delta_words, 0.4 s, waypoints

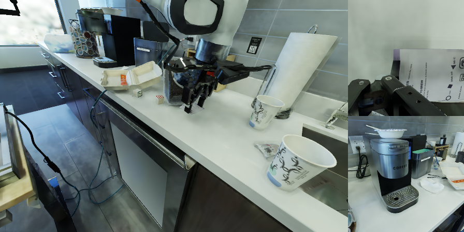R 96 236 426, -8 99 8, -74 0 -68, 69. Camera 298, 5 55 84, 100 -9 0

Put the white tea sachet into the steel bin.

R left 74 up 101 away 7 tipaway 4 cw 9 tipright 7 close 39
